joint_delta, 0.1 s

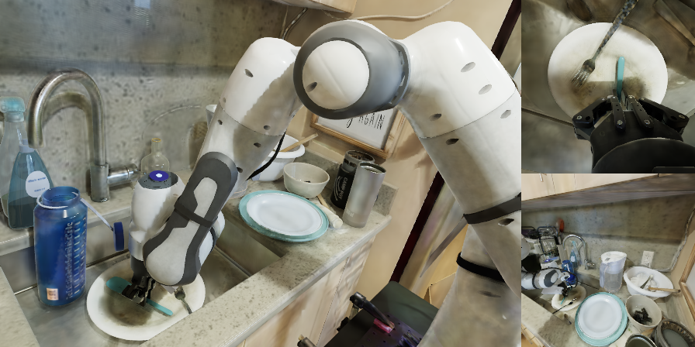R joints 26 47 -4 -115 -7 169 5, 562 225 40, 14 -2 -99, -41 91 -8, 17. Camera 40 518 661, 58 -70 -41, -71 -69 17

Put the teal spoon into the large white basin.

R489368483349508530524484
